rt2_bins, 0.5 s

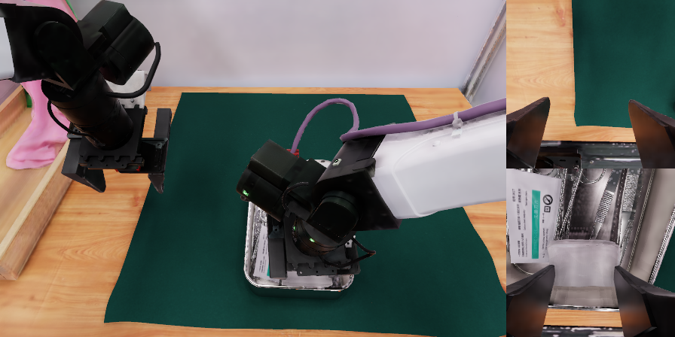R 179 -78 36, 41 1 -91, 6 -100 1, 64. L 265 184 131, 36 1 -93, 1 -100 -1, 86. Camera -69 -10 494, 71 2 -70, 2 -100 -1

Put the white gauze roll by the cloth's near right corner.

0 128 129 171 129 128 128 91 128 128 128 128 128 128 0
